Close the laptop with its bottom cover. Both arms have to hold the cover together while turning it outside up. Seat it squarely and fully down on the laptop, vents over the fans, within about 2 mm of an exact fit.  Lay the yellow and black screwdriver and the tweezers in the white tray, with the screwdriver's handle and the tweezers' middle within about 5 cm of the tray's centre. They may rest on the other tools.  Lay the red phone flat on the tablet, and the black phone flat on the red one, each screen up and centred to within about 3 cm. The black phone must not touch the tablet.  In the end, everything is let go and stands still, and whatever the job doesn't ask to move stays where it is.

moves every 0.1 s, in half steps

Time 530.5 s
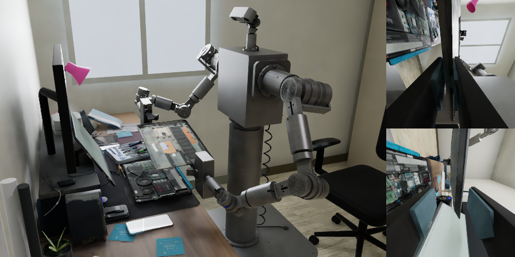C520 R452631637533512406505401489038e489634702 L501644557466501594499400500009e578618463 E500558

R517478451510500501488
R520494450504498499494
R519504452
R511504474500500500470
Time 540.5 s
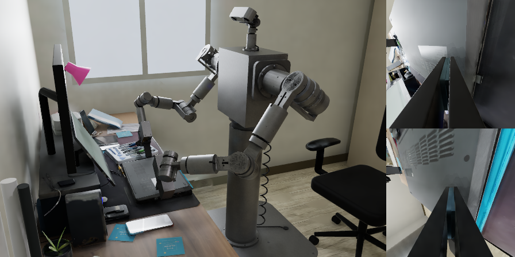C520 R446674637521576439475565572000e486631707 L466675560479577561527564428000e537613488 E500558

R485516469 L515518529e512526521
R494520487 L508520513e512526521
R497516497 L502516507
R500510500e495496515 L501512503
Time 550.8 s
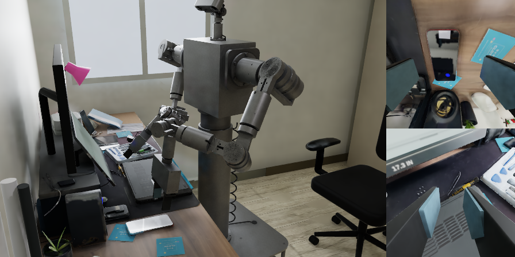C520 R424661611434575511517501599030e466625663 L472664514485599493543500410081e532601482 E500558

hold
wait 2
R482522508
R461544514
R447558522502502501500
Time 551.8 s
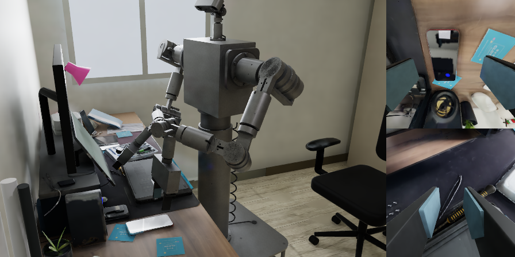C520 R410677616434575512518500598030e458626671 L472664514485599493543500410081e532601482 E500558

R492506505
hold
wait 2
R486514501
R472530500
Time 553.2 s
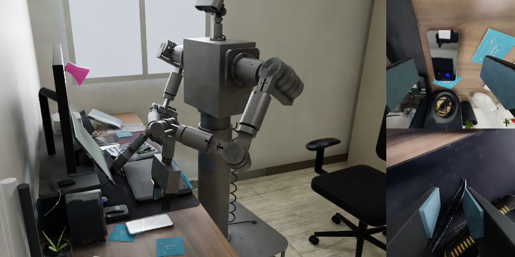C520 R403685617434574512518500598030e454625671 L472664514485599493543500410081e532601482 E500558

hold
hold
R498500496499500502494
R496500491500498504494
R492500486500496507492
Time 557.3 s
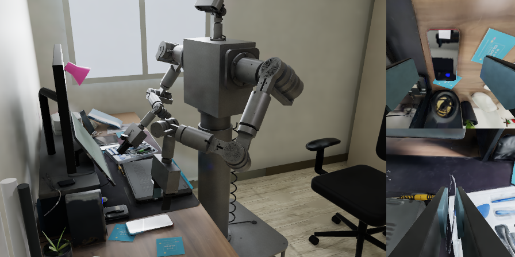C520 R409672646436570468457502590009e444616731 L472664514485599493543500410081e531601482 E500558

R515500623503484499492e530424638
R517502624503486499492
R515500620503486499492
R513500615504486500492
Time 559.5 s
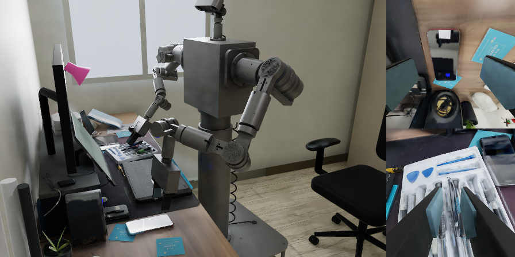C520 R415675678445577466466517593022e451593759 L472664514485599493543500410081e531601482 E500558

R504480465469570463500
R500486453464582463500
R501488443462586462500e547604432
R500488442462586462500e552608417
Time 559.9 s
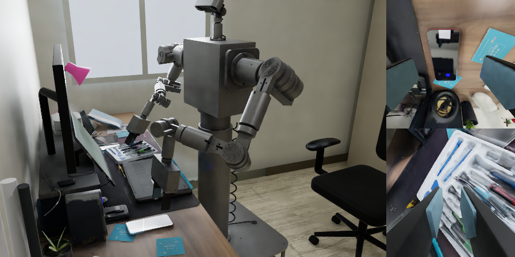C520 R415672670451585478533541585022e456609749 L472664514485599493543500410081e531601482 E500558

R502488441460588462500
R500486442460588462500
R500492442463590464500
R499496443467592469500e543570365
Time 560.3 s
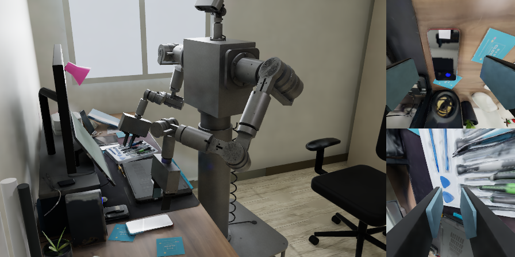C520 R415670661462591483582542539022e462625730 L472664514485599493543500410081e531601482 E500558

R503500444471594474500e552560352
R506504446476596474500
R506504446478596475500
R504506446479596476500
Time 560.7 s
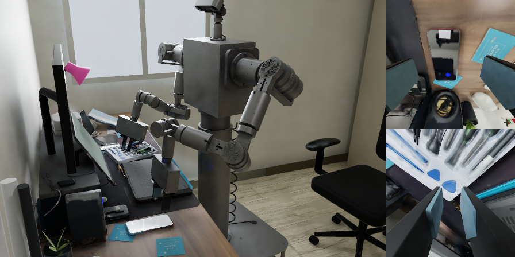C520 R415672650471596492587522457022e471634698 L472664514485599493543500410081e531601482 E500558

R504506449481590477500e520498384
R505504452480584479500e513492403
R504504461484568484500
R502502469489554487500
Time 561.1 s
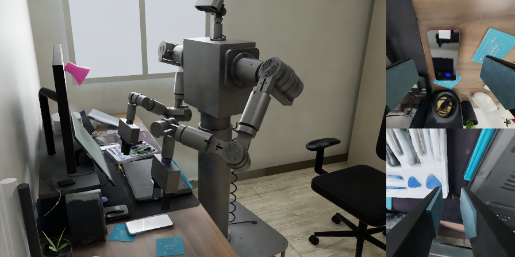C520 R416673641481598494550504414022e473632680 L472664514485599493543500410081e531601482 E500558

R501500479492536490500
R501500487494522494500e480500507
R500500496498510499500e480502518
R496500502
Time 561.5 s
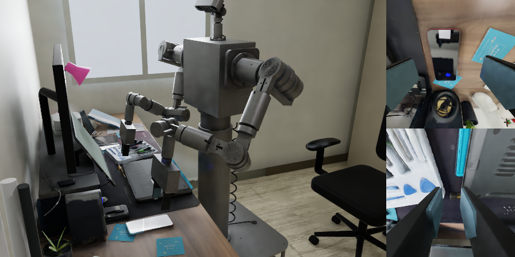C520 R416673639484598493537500407022e471632678 L472664514485599493543500410081e531601482 E500558

hold
hold
hold
R499510497499500497478
R498520496500500496478
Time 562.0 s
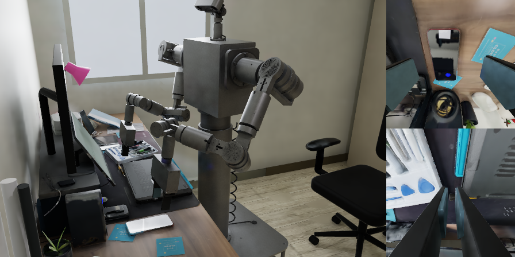C520 R416674639485599493537499407004e470632679 L472664514485599493543500410081e531601482 E500558

R495530497503500495492
R493538496504500493500e472500520
R495542497504500493500e467500525
R490542501503500495500
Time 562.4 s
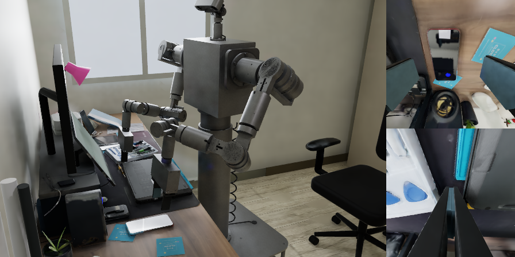C520 R415683637489599495538500407000e466632681 L472664514485599493543500410081e531601482 E500558

R496532500
R497522501
R496514500e485498514
R494506499e477498515
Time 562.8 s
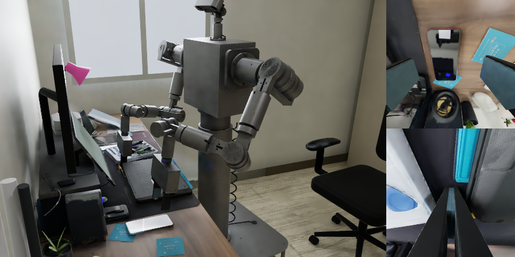C520 R414687637491599495537499407000e464632683 L472664514485599493543500410081e531601482 E500558

R481502496
R475500492
R468498488
R465498484
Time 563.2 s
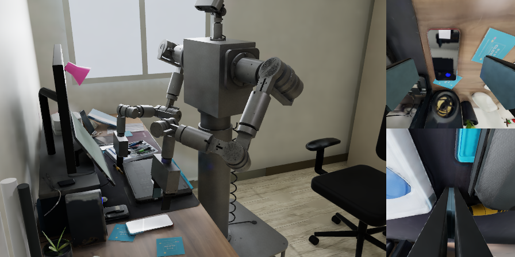C520 R408687635491599496537499407000e459630682 L472664514485599493543500410081e531601482 E500558

R468498479
R470500476e463484488
R486500473e471488490
R496498475
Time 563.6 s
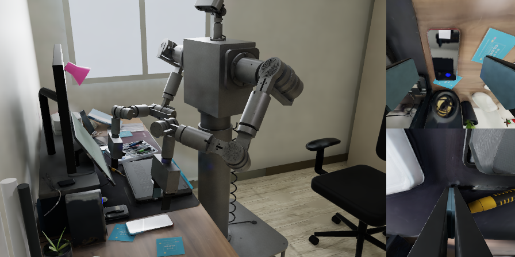C520 R404687631490599496537499407000e453628679 L472664514485599493543500410081e531601482 E500558

R515498471
R523500472
R516500470
R507500469
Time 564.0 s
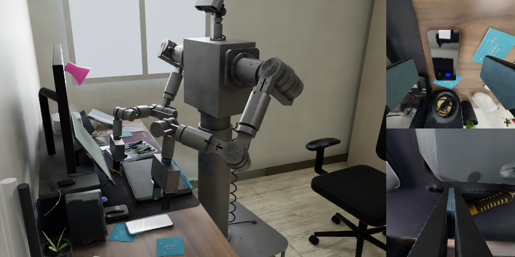C520 R407687624491599496537499407000e454627675 L472664514485599493543500410081e531601482 E500558

R499500467e480488486
R493498465e475484488
R490498473500500504500
R494498475
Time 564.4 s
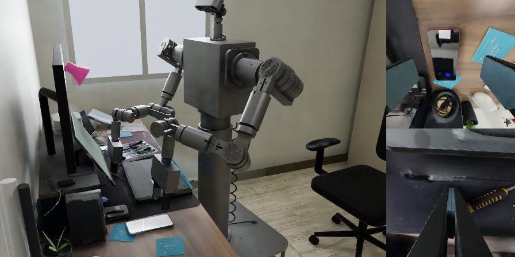C520 R406687617489599495537499407000e451625672 L472664514485599493543500410081e531601482 E500558

R506478490496506511500
R514456504492514521500e527520530
R521468492493524528534e539518521
R514482476496532535534
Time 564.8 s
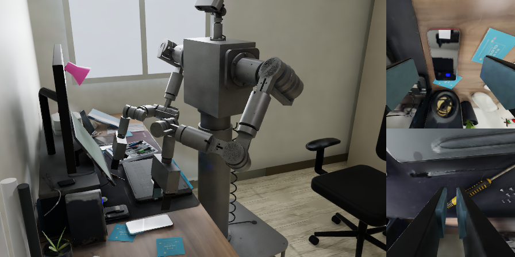C520 R407680616474596493526501404011e456627674 L472664514485599493543500410081e531601482 E500558

R520486466496536535523
R521486464496536535500
R517488468495528527500e520494474
R513492475497522521500e502492480
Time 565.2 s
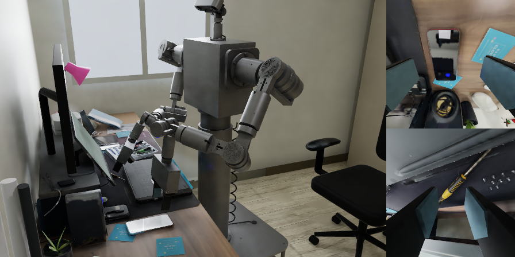C520 R411677608449586501498500400034e465627668 L472664514485599493543500410081e531601482 E500558

R503496490499510513500
R502498497
hold
hold
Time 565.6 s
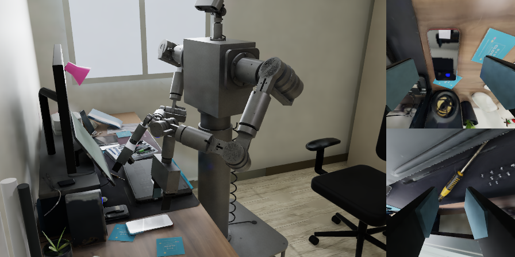C520 R411677607446584502495499400034e465626666 L472664514485599493543500410081e531601482 E500558

hold
R501514487501510503500
R501530475500518507500
R495530481500512504500
R487528495e473488491
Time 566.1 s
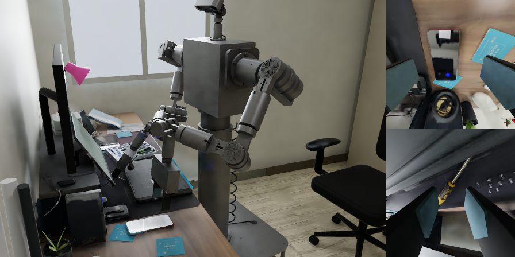C520 R411683604444583506487499401034e466624661 L472664514485599493543500410081e531601482 E500558

R487520499e468492500
R485512503
R493506500502500501483
R497502501502500501483
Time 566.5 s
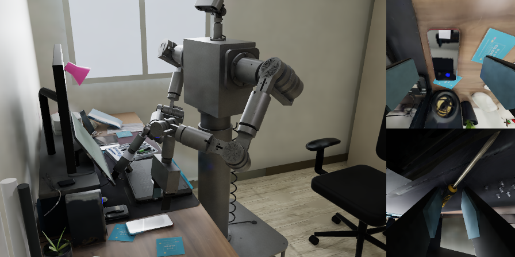C520 R409685605444582507487500401026e462623661 L472664514485599493543500410081e531601482 E500558

R500500500500502500492
hold
hold
hold
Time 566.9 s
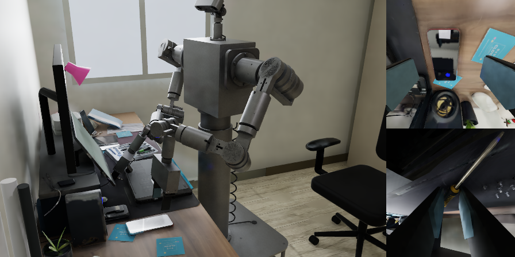C520 R409685604444582507487500401019e462623661 L472664514485599493543500410081e531601482 E500558

R500500500500500500481
R500500500500500500481
R500500500500500500490
R500500500500500500490
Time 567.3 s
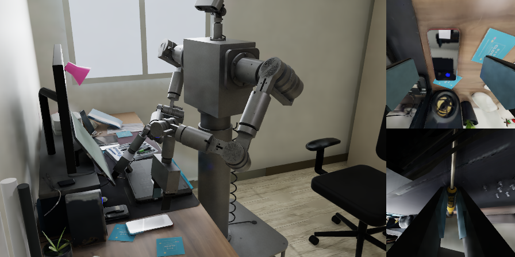C520 R409685604444582507487500401011e462623662 L472664514485599493543500410081e531602482 E500558

R500500500500500500490
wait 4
R493496500500486500490 L496522502500502500500
R486494501500472500490 L491542507500506500500
R480488507499466502490 L492550509500506500500
R479480508500462500490 L492550509500506500500
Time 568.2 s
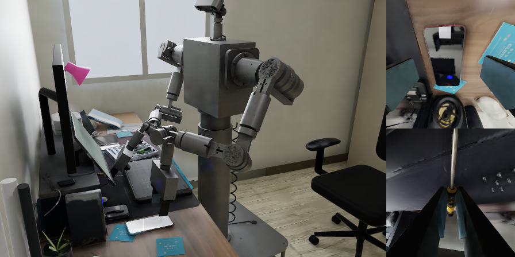C520 R405682604443582495508499400011e458626670 L470672515484599494540500408081e532604484 E500558

R482464519500464500490e457510570 L495548509
R484450528500470500490e459506569 L493546508501504498500e505524524
R500462556500476500490 L497526505e503518518
R517476577500482500490 L500506504
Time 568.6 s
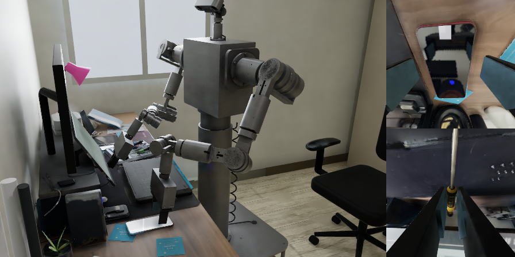C520 R405674612445582482529499404011e453628687 L469680516485599494537500407081e533608488 E500558

R529492601501484498490
R535498609501486498490
R537502615502488497490e541502622
R537502615502486497490e549492625
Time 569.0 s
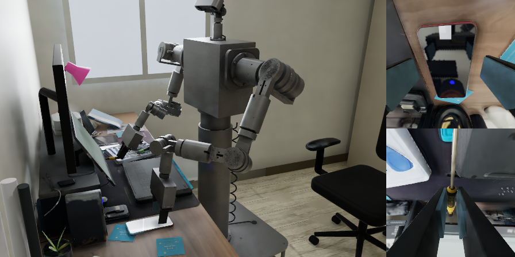C520 R411673632448583478538499408011e457630708 L469679516485599494537500407081e533608488 E500558

R538500616502488497490
R538500616504488498490
R538500613503486499490
R538500616501486498490e552430631
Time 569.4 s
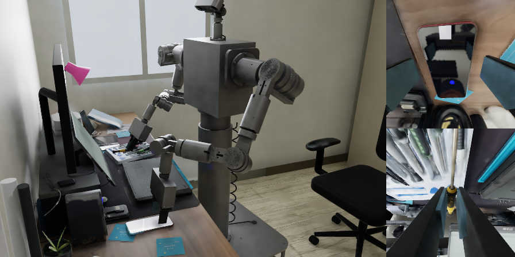C520 R420673658452583472549499413011e466620739 L469679516485599494537500407081e533608488 E500558

R538500613504488498490e556418621
R537502610505488496490
R526518574502492497490
R514534543e528470528
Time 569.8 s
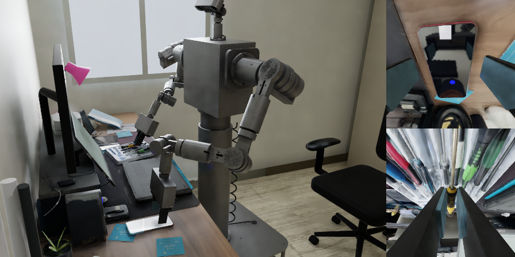C520 R426675676456584470555499416011e474605758 L469679516485599494537500407081e533608488 E500558

R506532517e526498504
R503524506
R500512500500498500516
R500504500500498500516
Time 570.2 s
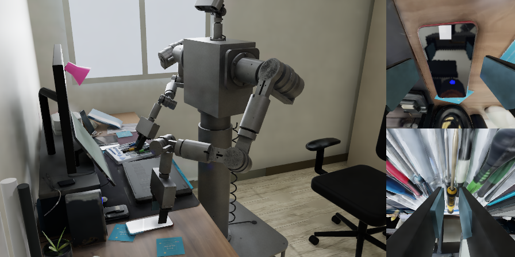C520 R426679677456585470555499416022e477605758 L469679516485599494537500407081e533608488 E500558

R500500500502500501509
hold
hold
hold
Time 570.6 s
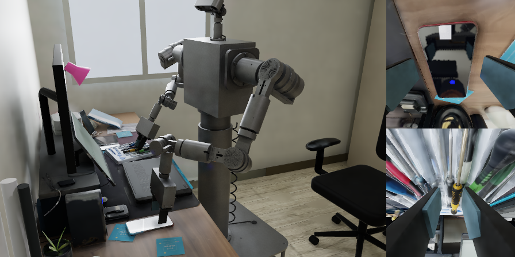C520 R426679677456585471555499416026e477605758 L469679516485599494537500407081e533608488 E500558

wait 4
L500514500
L500528500
L501528498498498499500
L500522500
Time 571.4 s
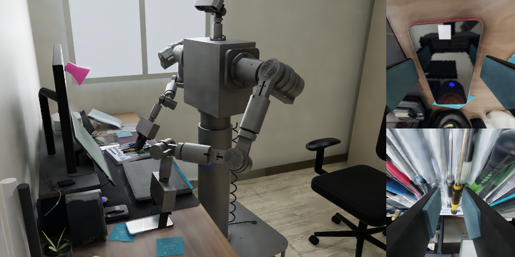C520 R426680677456585471555500416026e477605758 L469683516485599494538500407081e533609489 E500558

L499518502
L502518501
L500510500500500500478
L500502500500500500478
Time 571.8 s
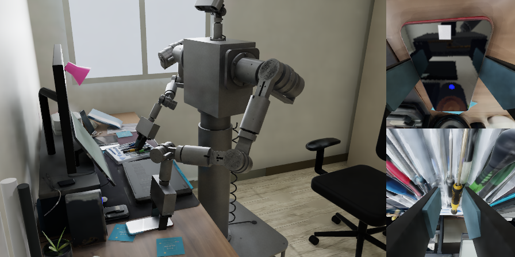C520 R426679677456585471555500416026e476605758 L469687516485599493538500408078e533610490 E500558

L500500500500500500482
L500500500500500500482
L501500498500500500482
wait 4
R498470496506496490500 L499470502
R498440492515492479500 L501442503
R505438447515474486540 L496430514501514503490
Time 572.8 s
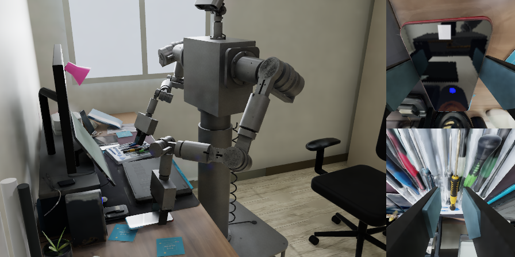C520 R427674677464590475557500418026e469605757 L469682517485599494538500407078e532608489 E500558

R516448405514458492540 L495426527500526500490
R525460387510452494540e557618343 L495448548500540500490e478476506
R539470372506452494522e512592347 L490474564501550503490
R536472373507452497507 L493488570500554500490
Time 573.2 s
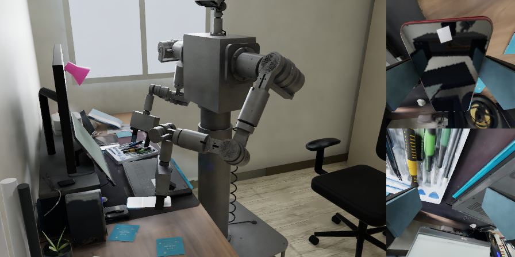C520 R433666653479594475584504446082e468622726 L468671528484599499505500400078e529602491 E500558

R530472378508450498500 L492492569500554500490
R529474380508450498500 L492492569500554500490e480510537
R529474380507450500500e469510356 L494492569500556500490e483516544
R531472381510450499500e482500354 L494494573502554501490
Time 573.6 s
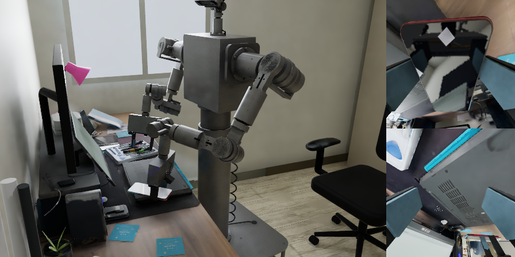C520 R439662631488596475597507478082e457626701 L467670541485599505468500405078e525603497 E500558

R536472380511452497500 L492494572502554501490
R532472382510450499500 L493492570500554500490
R532472382508450498500 L493492570500554500490e477504551
R531472384508450498500 L493492568500552500490e481510556
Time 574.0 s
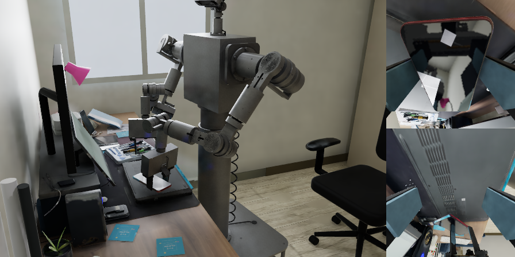C520 R447657607499598481599504515082e450620673 L465668555488599511432500427078e519602505 E500558

R531474384510450499500 L495494567503548499490
R527482395510456499500 L496494546502536501490
R524490408507462500500 L496494530500522500490
R514516448504478500500 L498498515500510500490e500508523
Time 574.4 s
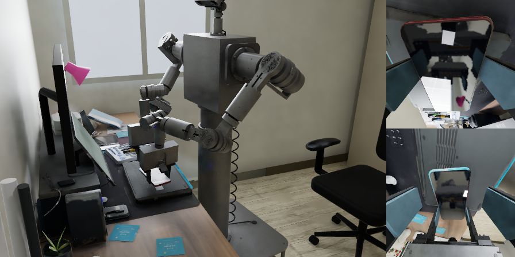C520 R454654585505599489588501548082e448606651 L465668566493599515415502447078e515601512 E500558

R504538481502492501500e486484492 L500498504e507514516
R501528498e482492503 L502500504
R496506502
hold
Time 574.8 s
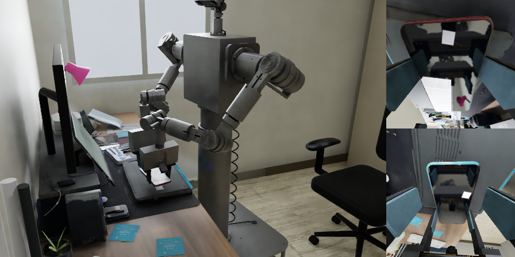C520 R454659583505599490586501552082e446604650 L465668566493599515414502448078e516603514 E500558

hold
R501514498503500502500
R505530496506500501500
R506532497
R504528498503498502500e490490497
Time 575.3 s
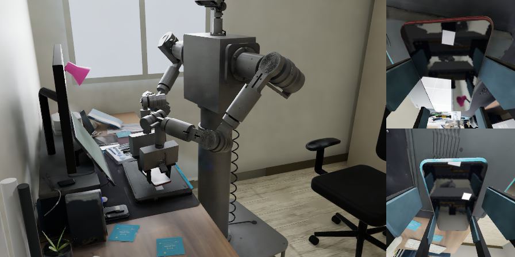C520 R456664582505600493585500552082e447604649 L465668566493599515414502448078e516603514 E500558

R502524501e483488497
R495520501
R499512502500500500478
R500502500500500500478
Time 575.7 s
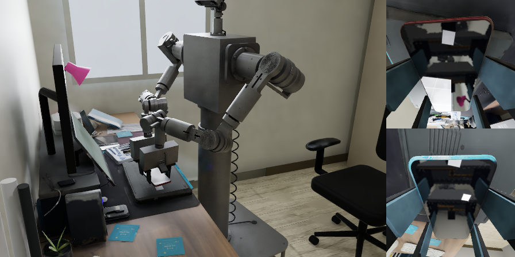C520 R455667582504600493585500552078e446603649 L465668566493599515414502448078e516603514 E500558

R500500500500500500483
R500500500500500500483
R500500500500500500483
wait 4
L500498500500500500514
hold
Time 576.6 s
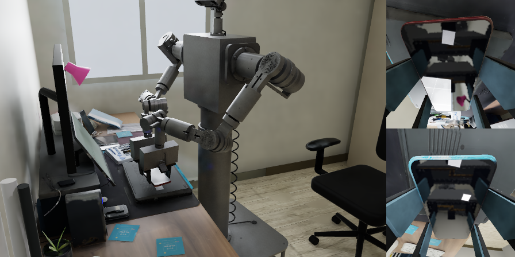C520 R455667582504600493585500552078e446603649 L465668566493599515414502449081e516603514 E500558

hold
hold
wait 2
L500472500
L500444500
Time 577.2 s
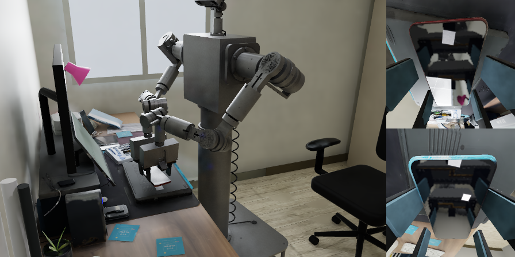C520 R455667582504600493585500552078e445603650 L465664566493599515414502449082e515602513 E500558

R490500524500508500490 L509442477
R481500547500518500490e467516543 L522450455
R467504583500530500490e460532579 L535470433
R455504611500538500490 L541484422
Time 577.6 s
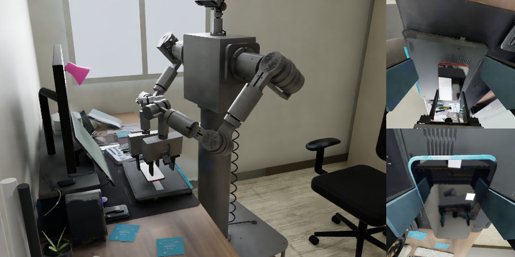C520 R450668595502600493593501537078e440608661 L470655556492598516414501449082e518601504 E500558

R453506626500544500490 L544490417e551520444
R451506629500546500490 L544492417e556520449
R451506629500546500490 L538494432
R450506631500546500490e520534623 L532494442
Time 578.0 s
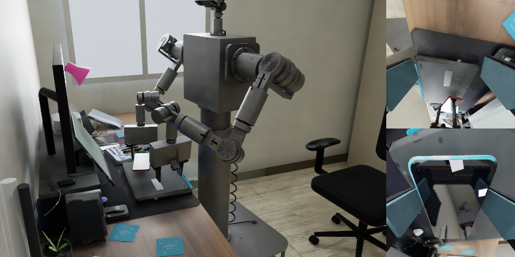C520 R439668621499600492600501504078e438616687 L478653541492598516414501449082e528603493 E500558

R450506631500546500490e531528621 L518496469
R455506631501546498490 L505498491
R453506630500546500490 Le504512514
R450506631500546500490 Le502514515
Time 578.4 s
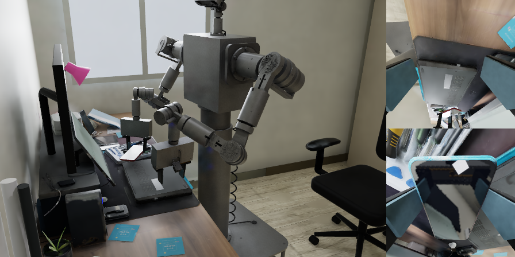C520 R429670649497600492595500470078e444619712 L480652538492599515414501448082e530604491 E500558

R450506631500544500490e546494604
R447506629500546500490e552492593
R443508624501546498490
R432508622501544498490
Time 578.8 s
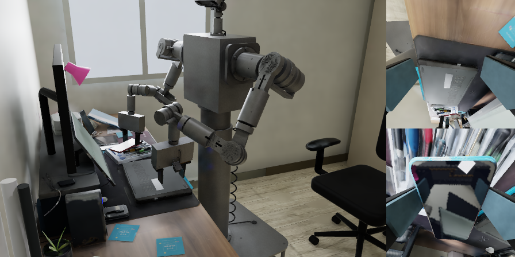C520 R417671675495600493580500440078e452616731 L480652538492598515414501448082e531604491 E500558

R426510614500542500490
R422510607502540501490e516486535
R417512597502540501490e504494516
R415514589500538500490
